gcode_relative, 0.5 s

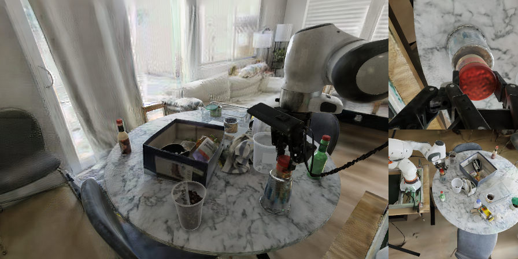R 308 36 170, -2 0 -100, 93 -36 -2, 45. Camera 117 507 506, 71 -54 -45, -61 -79 -3

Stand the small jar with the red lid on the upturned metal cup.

G91 G1 X-0.7 Y-0.2 Z-3.3 A0.0 B0.0 C0.0 S10.9
